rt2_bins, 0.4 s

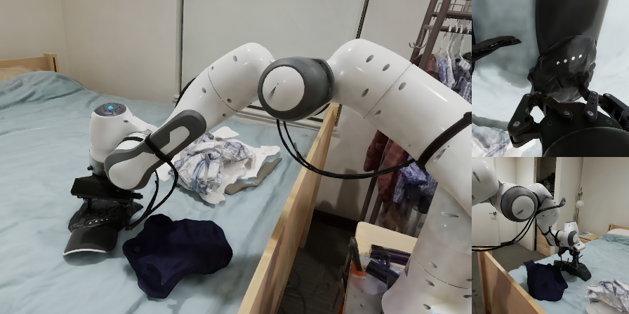R 815 6 35, 27 -11 -96, 83 53 17, 83. Camera 198 550 581, 35 -84 -42, -91 -42 9

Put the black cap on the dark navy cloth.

0 131 127 119 128 128 128 15
